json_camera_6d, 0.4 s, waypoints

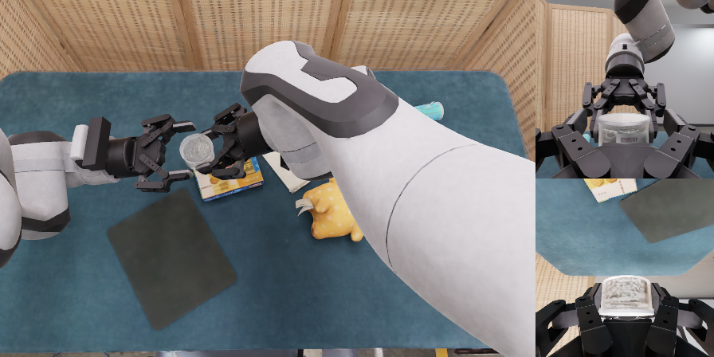R -115 -48 702, -80 22 55, 1 93 -36, 54. L -140 -53 685, 97 -11 -22, 2 93 -36, 85. Camera 874, 1 -36 -93
{"right": {"position": [-0.115, -0.048, 0.702], "rotation": [0.594, 0.284, 0.753, 0.013, 0.932, -0.362], "gripper": 0.054}, "left": {"position": [-0.140, -0.053, 0.685], "rotation": [-0.245, -0.344, -0.906, 0.019, 0.933, -0.359], "gripper": 0.085}}

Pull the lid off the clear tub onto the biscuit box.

{"right": {"position": [-0.115, -0.048, 0.702], "rotation": [0.595, 0.283, 0.752, 0.014, 0.932, -0.361], "gripper": 0.014}, "left": {"position": [-0.141, -0.054, 0.685], "rotation": [-0.247, -0.343, -0.906, 0.014, 0.934, -0.358], "gripper": 0.085}}
